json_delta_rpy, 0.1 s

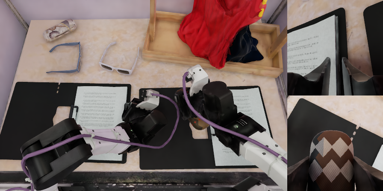R 303 -142 146, 72 39 -58, 47 -88 0, 61. L 326 62 41, 91 19 -38, -5 -84 -54, 18. Camera 3 -17 841, 41 3 -91, 1 -100 -3

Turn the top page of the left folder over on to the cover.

{"right": {"grip": 0.23}, "left": {"position": {"x": 0.1, "y": 1.3, "z": -2.5}, "rotation": {"roll": -0.1, "pitch": 0.1, "yaw": -0.3}, "grip": 0.20}}
